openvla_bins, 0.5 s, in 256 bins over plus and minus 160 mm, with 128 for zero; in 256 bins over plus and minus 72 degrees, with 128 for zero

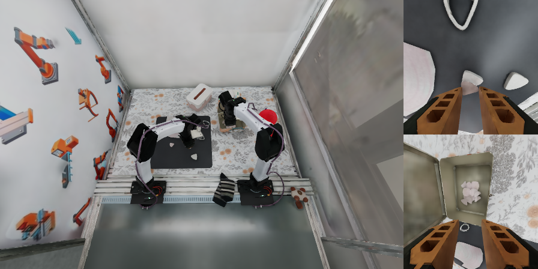R 169 -91 981, 11 17 98, 10 98 -18, 34. L -87 59 1013, 1 48 88, 48 76 -43, 26. Camera 954, -2 -48 -88

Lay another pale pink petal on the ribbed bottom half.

128 128 128 128 128 128 89 128 128 129 128 128 128 59
